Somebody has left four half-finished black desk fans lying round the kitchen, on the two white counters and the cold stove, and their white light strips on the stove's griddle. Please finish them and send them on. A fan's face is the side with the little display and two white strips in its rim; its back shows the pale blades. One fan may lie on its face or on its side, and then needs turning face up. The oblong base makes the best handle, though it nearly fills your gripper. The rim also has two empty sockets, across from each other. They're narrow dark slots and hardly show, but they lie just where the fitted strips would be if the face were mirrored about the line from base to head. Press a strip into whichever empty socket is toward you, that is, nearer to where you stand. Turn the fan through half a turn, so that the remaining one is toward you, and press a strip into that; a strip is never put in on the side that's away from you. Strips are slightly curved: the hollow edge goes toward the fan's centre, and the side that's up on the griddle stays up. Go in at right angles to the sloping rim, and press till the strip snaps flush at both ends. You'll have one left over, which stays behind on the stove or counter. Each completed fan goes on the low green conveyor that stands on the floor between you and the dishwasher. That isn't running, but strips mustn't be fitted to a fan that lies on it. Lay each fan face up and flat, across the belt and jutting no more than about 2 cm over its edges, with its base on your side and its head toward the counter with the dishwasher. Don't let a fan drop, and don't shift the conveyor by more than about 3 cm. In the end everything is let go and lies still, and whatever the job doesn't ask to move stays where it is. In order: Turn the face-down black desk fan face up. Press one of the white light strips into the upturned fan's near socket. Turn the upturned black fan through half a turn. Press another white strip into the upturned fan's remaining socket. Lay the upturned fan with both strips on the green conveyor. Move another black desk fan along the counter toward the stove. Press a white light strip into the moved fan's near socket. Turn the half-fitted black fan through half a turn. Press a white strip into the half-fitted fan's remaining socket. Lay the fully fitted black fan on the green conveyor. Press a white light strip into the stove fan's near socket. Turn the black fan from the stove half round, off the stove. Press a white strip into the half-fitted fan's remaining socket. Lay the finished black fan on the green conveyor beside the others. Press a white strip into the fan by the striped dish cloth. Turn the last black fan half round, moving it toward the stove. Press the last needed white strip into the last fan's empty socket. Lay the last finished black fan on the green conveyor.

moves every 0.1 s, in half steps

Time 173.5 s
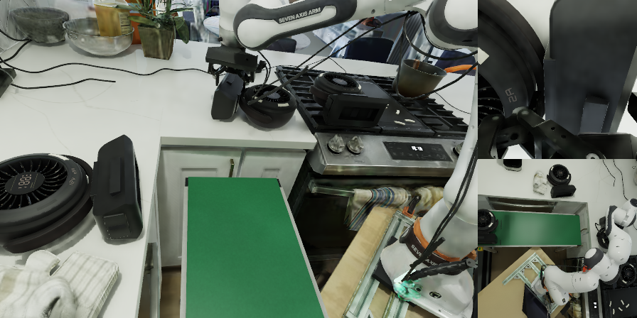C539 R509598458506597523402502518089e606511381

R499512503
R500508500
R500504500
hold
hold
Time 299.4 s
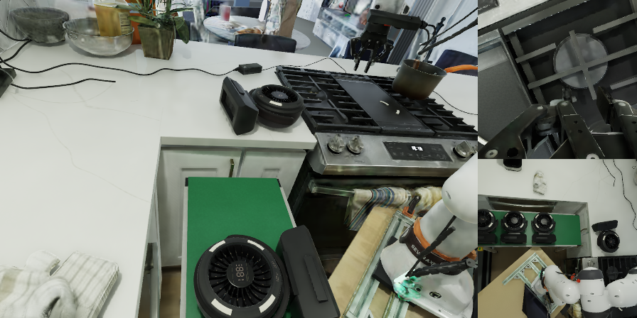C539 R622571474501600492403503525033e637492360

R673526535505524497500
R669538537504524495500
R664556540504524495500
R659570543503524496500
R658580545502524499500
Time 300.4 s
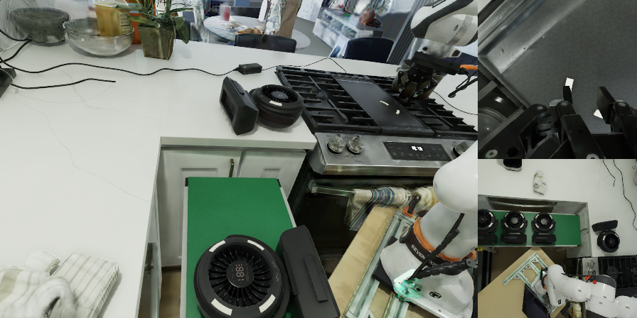C539 R682596485499600501416499554033e643497374

R549566535497506499500
R520552530
R505534527
R501524524
R499516521
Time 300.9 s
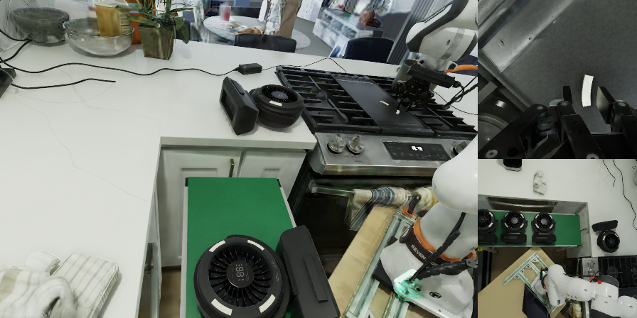C539 R687606487500600501417499556033e643501381

R500516518
R500514518
R499514516
R498512514
R500508513
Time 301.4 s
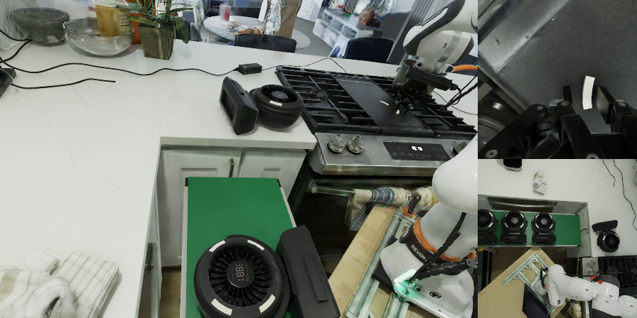C539 R687609488500600501417499556033e643502382

R499504512
R499502512
R499500512
R499500512
R499500512
R501500511
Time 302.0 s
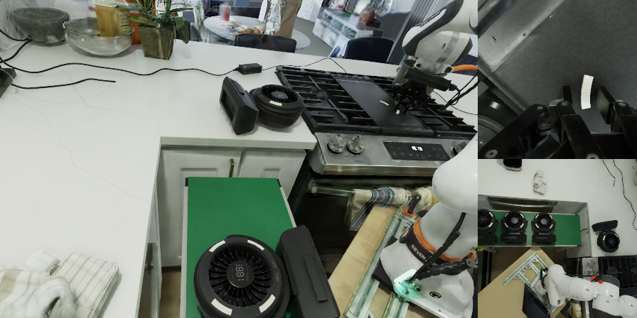C539 R687610489500600501417499555033e643502383

R501500506
hold
hold
R498496496
R498496496
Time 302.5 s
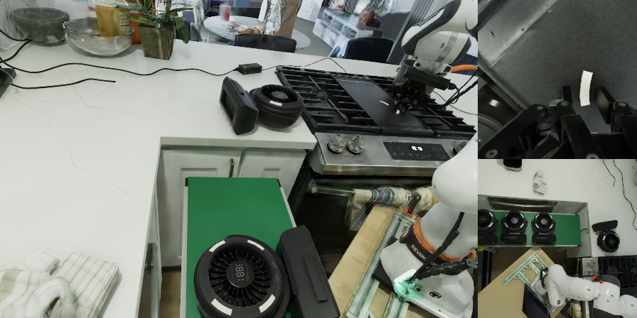C539 R687610490500600500417500555033e643503385

R498498496
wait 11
R495500496
R493502495
R493502495
R494500496
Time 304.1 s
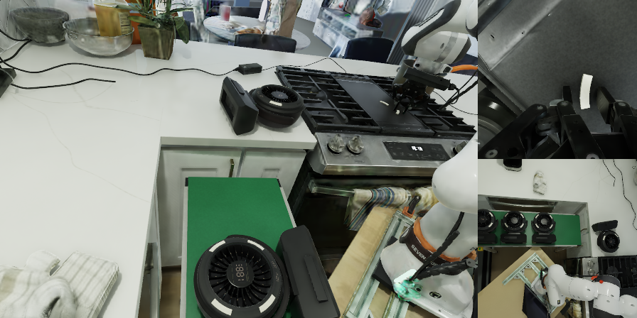C539 R687610489499600499416500555033e643503385

R495502498
R497504499
R498504501502502499492
R498506501502502499492
R499506503502502499487
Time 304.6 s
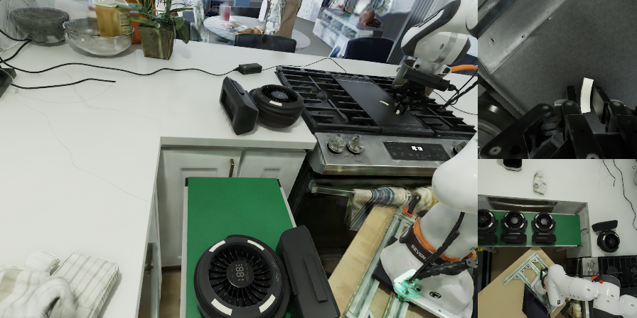C539 R686611489499600499417500555024e643503385

R498508505504502498493
R498508505504502498491
R500506504
R500506504504502498495
R502506504
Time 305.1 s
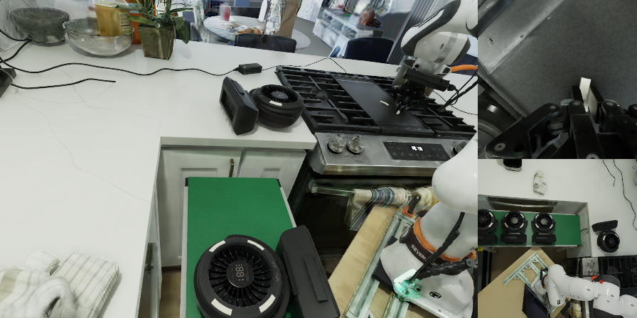C539 R686611489499600499417500555013e643503385

R501506502502502499495
R501506502
R500506500499502498494
R500504500499500498495
R500504500499500498489
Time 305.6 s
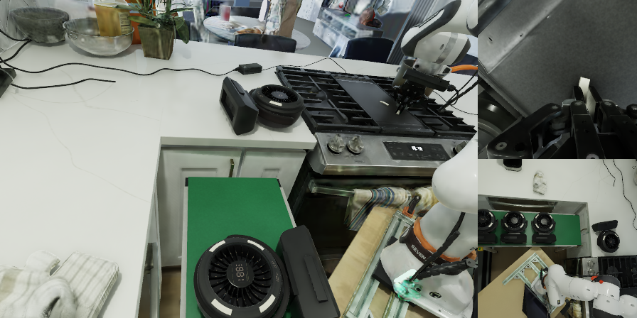C539 R686611489499600500417499555011e643503384

R500504500499500498489
R500504500499500498489
R500504500
R500504500
R500504500
R500504500
R500504500
R500504500
R500504500
R500486500
R500468500
R484430495503502501490
R469394487
R420396462504502507490
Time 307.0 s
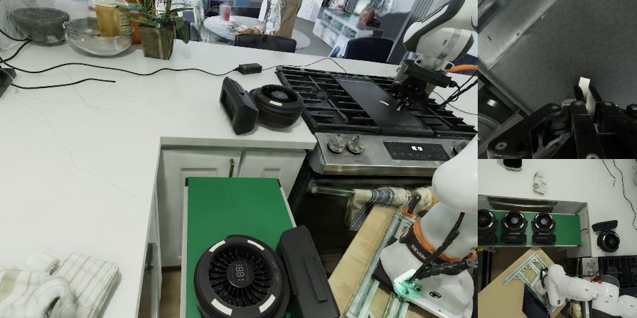C539 R684605490498600503417497556011e643501380

R381414437505502511490
R347444416506500512490
R334464403506500512490
R334472403509500513490
R336472404511502512490
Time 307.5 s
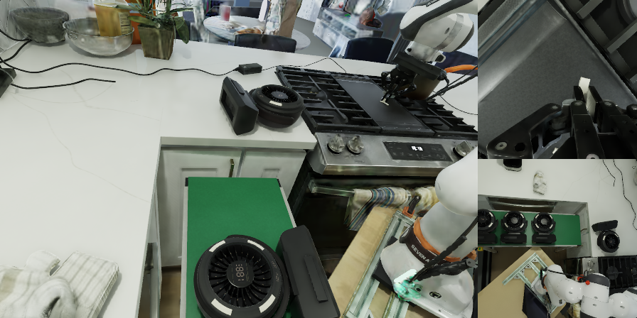C539 R655596479489599507418487556011e642492362

R342468406511502512490
R344462406513504512490
R348458409514504513490
R349456411514504513490
R350456413514502513490
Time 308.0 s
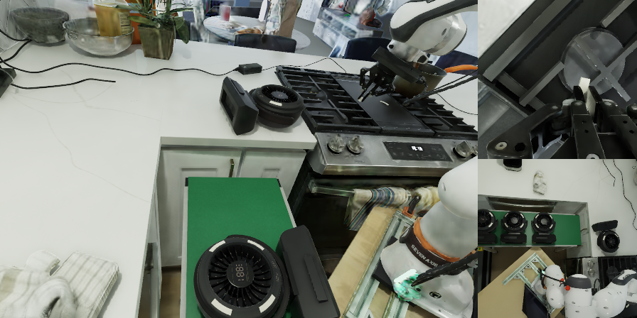C539 R624592464480597514421476556011e645489341

R349454415512502514490
R346454419513504516490
R345454420511504517490
R344456423512504519490
R344456423512504519490
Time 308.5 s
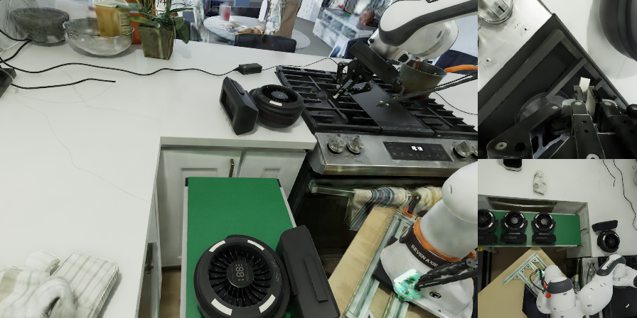C539 R594585449472594521423465554011e649490327

R345458424512504519490
R346458426509504518490
R383488456506504512490
R420518485503504510490
R459534507500504504490
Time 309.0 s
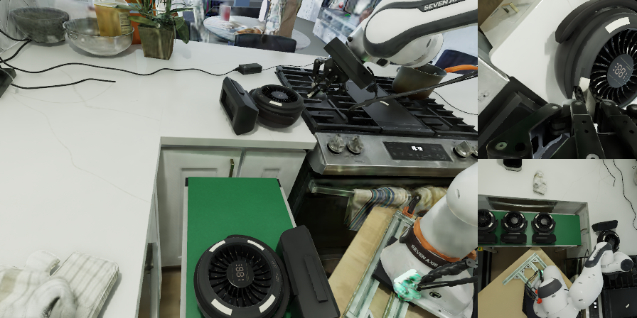C539 R571583438465590527427456552011e650491322

R476536519
R481522521
R481508516
R481496512
R482490509
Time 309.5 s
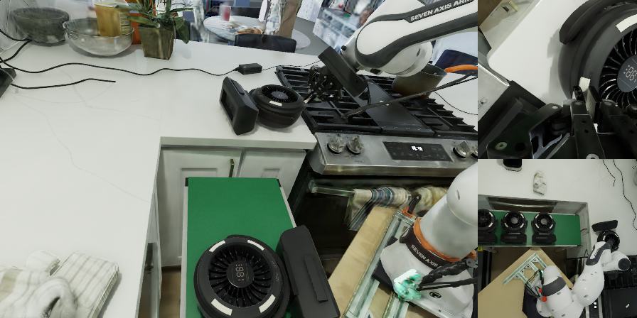C539 R570589439466590528428456553011e648490326

R482488509
R482488509
R484490508
R488494508
R494498505
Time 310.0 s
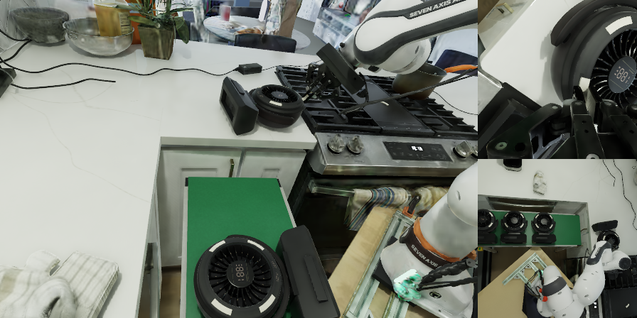C539 R568587440465589528428455553011e647490327

hold
hold
R504500498
R504500495
R503500496
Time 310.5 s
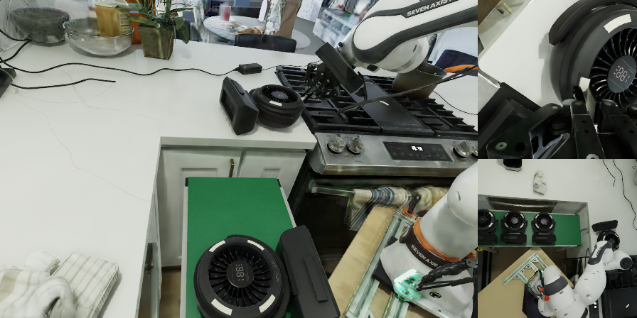C539 R568587441465590527428456554011e647490328

R503498496
R501498497
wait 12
R500508500
R496512502500498500490
R495516503
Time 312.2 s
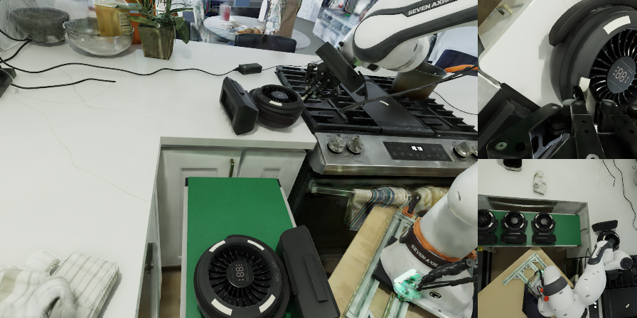C539 R568587441465590527428456554011e647490328

R493518504
R494522505
R493522508
R494522510
R494518510
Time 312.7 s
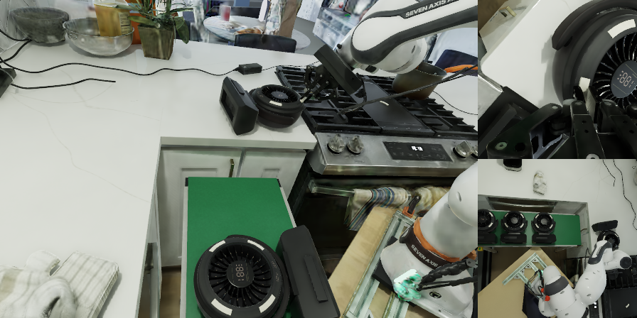C539 R567589440465590525428457554011e647489329

R493514513
R493510513
R493508513
R493508513
R493508513
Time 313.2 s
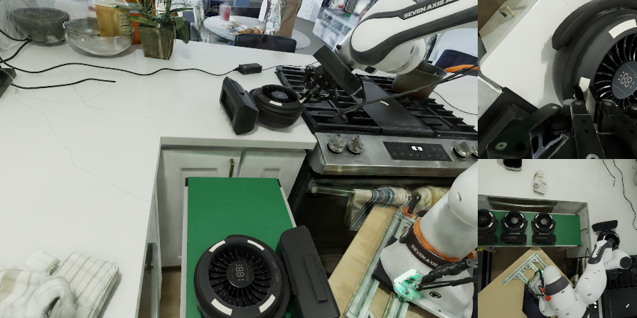C539 R567589440465590526428457554011e646489329

R494508510
R496508506
R500504504
hold
hold
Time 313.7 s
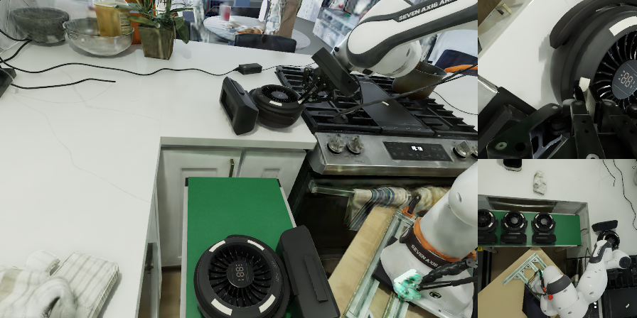C539 R566591442465590526428456553011e645489331

hold
hold
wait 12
R497506499
R496510500
R494514501
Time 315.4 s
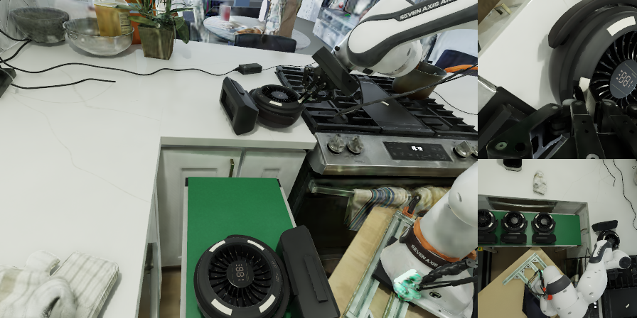C539 R566590442464589527428455553011e645489331

R493518504
R494524505
R493526508
R492526511
R490528507
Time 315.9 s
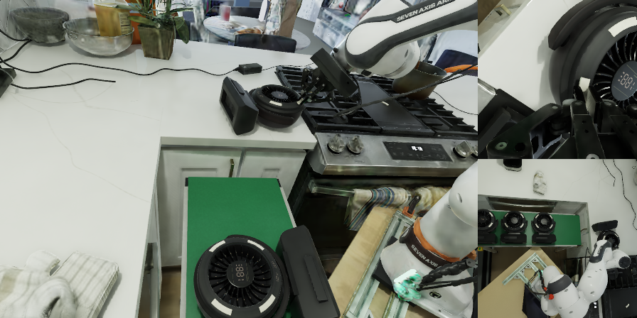C539 R566592442464589527428455554011e645489332

R490524507
R491520505
R493518504
R495516503
R495516503
R495516503
R495516503
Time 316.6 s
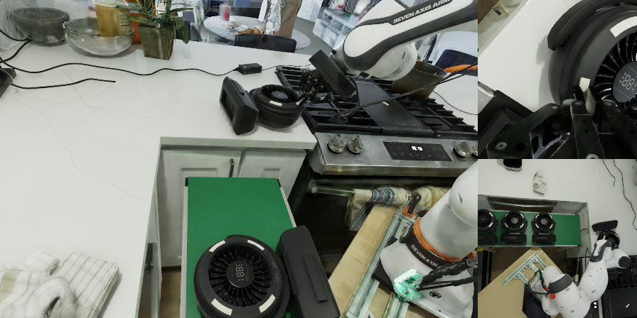C539 R565593442464589527428455554011e644489333

R495514503
R496510502
R498508501
R498508501
R498508501
R496514502
R496514502
R496514502
R496514502
R496514502
R496514502
R496514502
R496514502
R496514502
R496520502
R495526503
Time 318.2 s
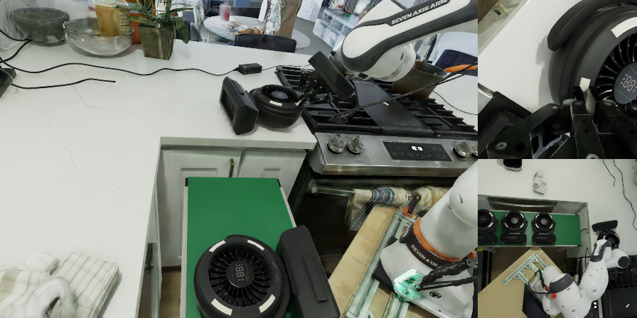C539 R565594442464589527428455553011e644489334

R493530504
R500500500
R500500500500500500490
R502500499
R502498499
R503496496
R504496495
R506494495
R506492495
R506492495
R506492495
R506492495
R506492495
R506492495
R506492495
R506492495
R506492495
R506492495
R508492494500500500514
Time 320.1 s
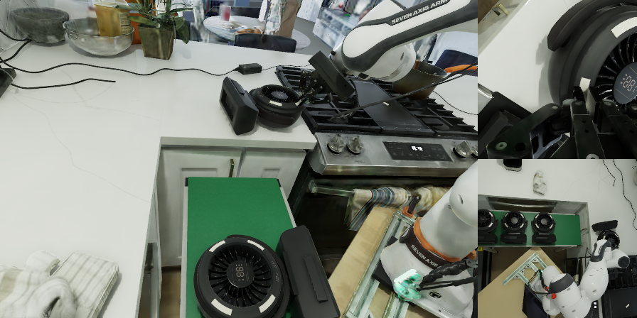C539 R565594442464589527428455553011e644489334

R508490494500500500508
R508490494500500500508
R508488494
R517468489
R525446483
R491426482501478484540
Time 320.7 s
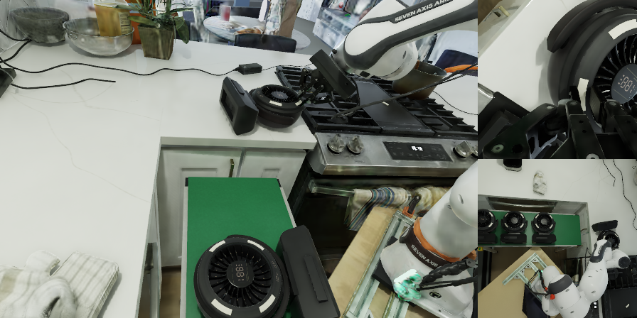C539 R565591441463589526427455552020e644489333

R457410486503454467540
R400426497501432454540
R354452509500420446540
R322482521494412445540
R303504533490410445538
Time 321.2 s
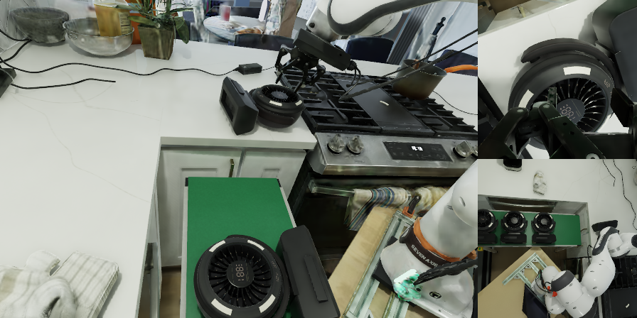C539 R545579435479597513403478512065e637490339

R302512543485410449529
R309510548481412454519
R364506549485438467509
R415516550492464479500
R462528544497486490500
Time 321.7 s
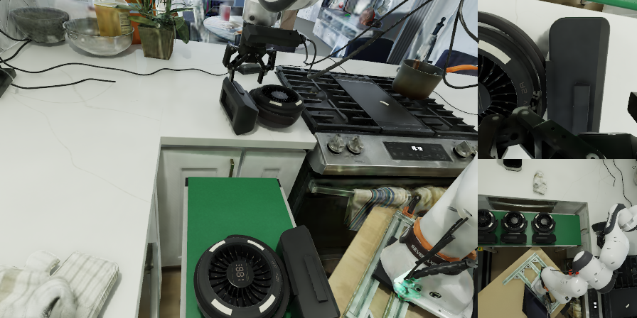C539 R517584438497600499405497470089e613498363

R494518532501496493500
R506506521502498495500
R510492520504500495500
R509486518
R509486518
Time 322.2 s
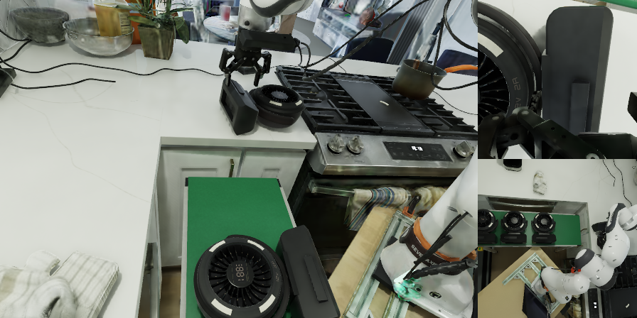C539 R516587439498600498405498468089e611500366

R511488517
R509490513
R507494510
R505498504
hold
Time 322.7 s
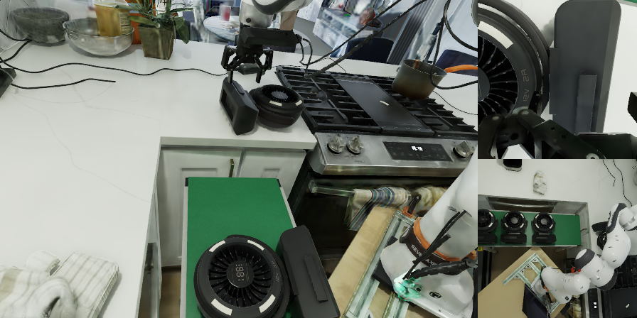C539 R518585441500600500405500468089e611500366

hold
hold
hold
hold
hold
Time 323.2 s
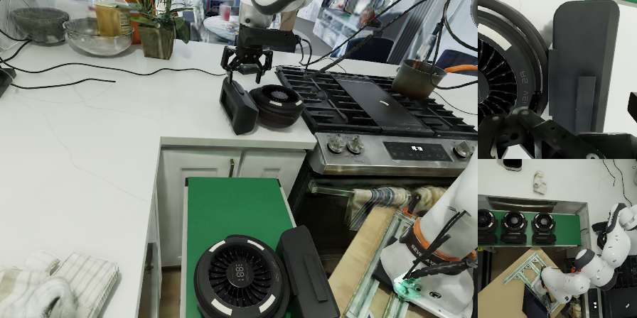C539 R517586441500600500405500469089e611500366

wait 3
R497504504
R496510505
R496514506
R495518507
R495528507
R493536508
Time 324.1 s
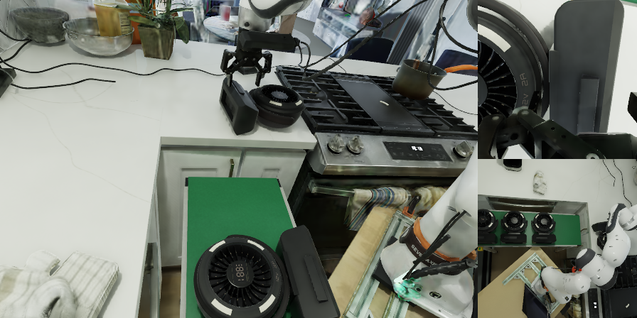C539 R518588441501600499405501469089e610501367

R493542508
R494544505
R497538504
R500532500
R500528500
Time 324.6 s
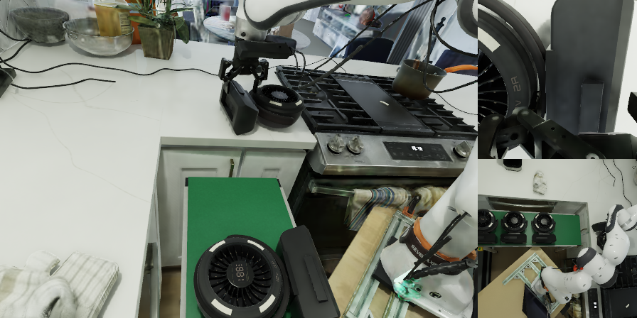C539 R517595442501600499405501469089e608502369

R502524499
R502522499
R502522499
R503524501
R503518501
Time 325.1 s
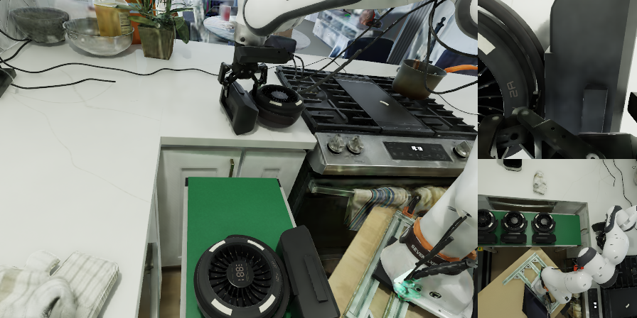C539 R517598442501600499405501469089e608503370

R503514501
R503508501
R503506501
R503506501
R504504498
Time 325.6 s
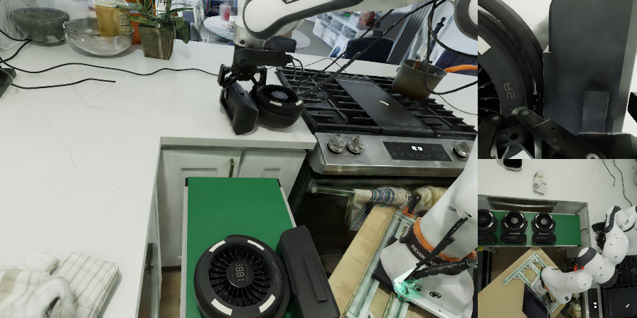C539 R516599442501600499405500469089e608503370

R505502497
R505498497
R505494497
R505492497
R504494498
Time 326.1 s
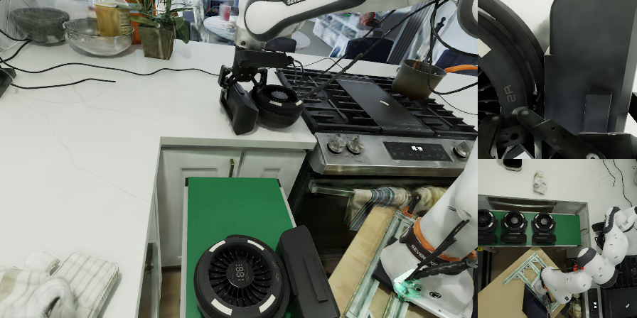C539 R517599442500600500405500469089e608502369

hold
hold
hold
hold
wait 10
R497502504498500501460
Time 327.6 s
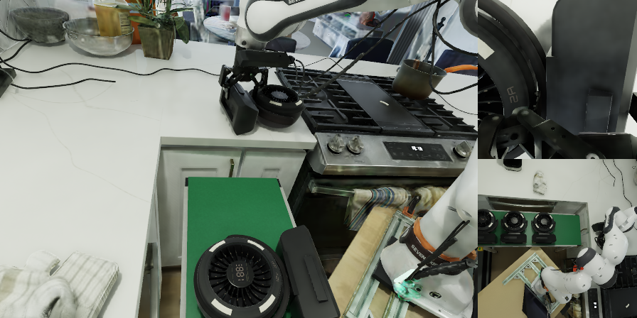C539 R517599442500600500405500469087e609502369

R497502504498500501460
R496502502498500501460
R499502503497500499460
R499502503497500499460
R499502503497500499460
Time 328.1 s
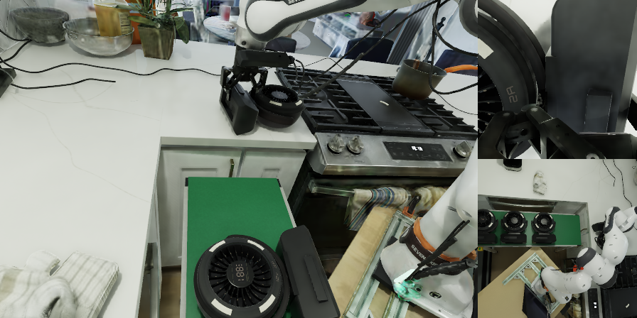C539 R517599442500600500405500469077e609502369

R499476503
R499450503497498499490
R499410503500468500490
R500372500500440500490
R509362482500410500490
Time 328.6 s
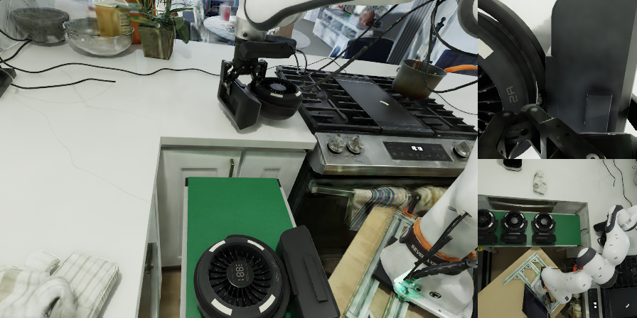C539 R516592443501600500411501454077e609502368

R518364461498394501490
R539396426499386503490
R555428398499382503490
R570454377501382502490
R582470362500380500490
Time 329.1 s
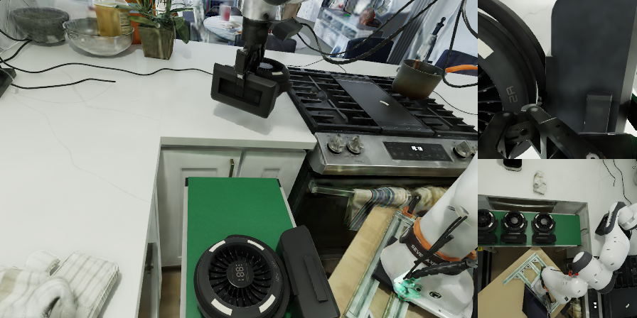C539 R520580431501600498462498408077e616496361

R587474359504380503490
R587476362505380504490
R587476366506382508490
R585476367506382508490
R583476368507380510490
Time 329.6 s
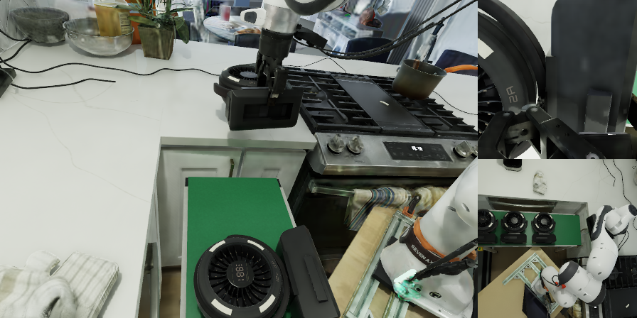C539 R532580407504600496535495406077e628490344

R579476370507380510490
R576478371505382511490
R576482376505384513490
R568506391505390513490
R562528406504398512490
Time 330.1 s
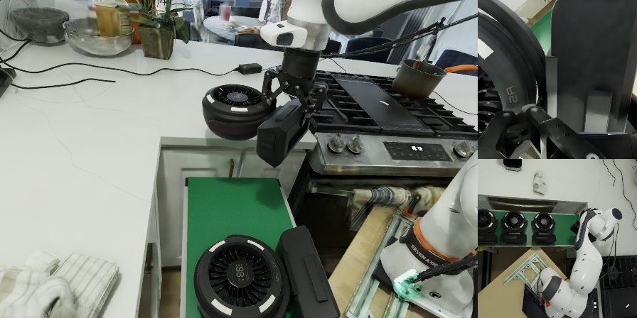C539 R544581384505600497588494453077e643489331

R547570433504410512490
R533606454502422513490
R519642477502432513490
R512664492501440511490
R504666498502448508490
